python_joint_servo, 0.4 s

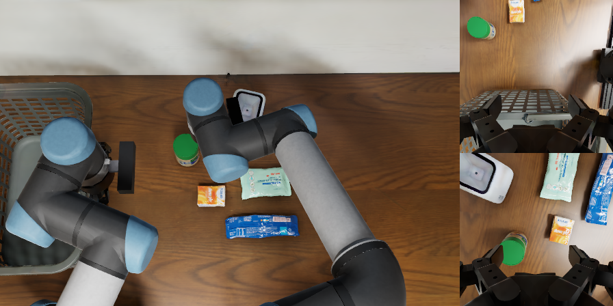R joints -161 -77 102 -115 -90 97, 474 55 203, 0 -1 -100, -98 -21 0, 85. L joints -203 -116 114 -87 -90 66, 331 254 356, 0 0 -100, -100 -1 0, 85. Camera 44 9 1412, 32 0 -95, -1 -100 0
right.servo_j([-2.802, -1.346, 1.785, -2.008, -1.573, 1.699])
right.gripper.move(0.085)
left.servo_j([-3.542, -2.030, 1.982, -1.521, -1.577, 1.156])
left.gripper.move(0.085)

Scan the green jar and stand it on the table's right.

right.servo_j([-2.734, -1.080, 1.661, -2.147, -1.572, 1.880])
left.servo_j([-3.539, -2.029, 1.979, -1.517, -1.574, 1.161])
